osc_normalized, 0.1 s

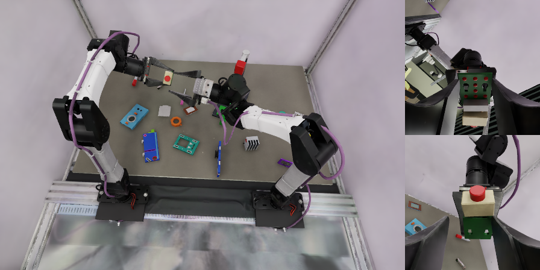R 288 101 350, 5 97 25, 71 -21 67, 57. L 338 131 323, 10 -91 -41, 71 -22 67, 44. Camera -192 -1 869, 49 1 -87, 4 -100 2

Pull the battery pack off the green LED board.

[0.000, 0.000, 0.000, 0.000, 0.000, 0.000, -0.27, 0.002, 0.001, 0.000, 0.000, 0.000, 0.000, 0.31]
